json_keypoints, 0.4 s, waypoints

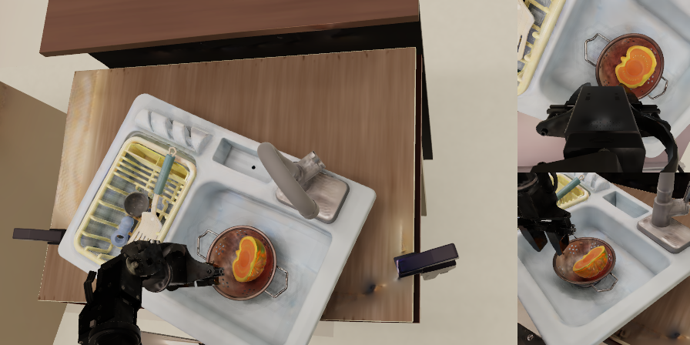R 181 44 100, 5 -12 -99, 11 -99 13, 29. Camera 138 -258 779, 24 31 -92, 4 -95 -31
{"arm": {"points": [174.9, 58.5, 219.2, 178.4, 68.1, 97.2, 183.5, 19.9, 103.3]}}

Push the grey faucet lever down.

{"arm": {"points": [172.3, -18.6, 239.8, 184.9, 12.1, 121.1, 181.5, -44.0, 119.5]}}
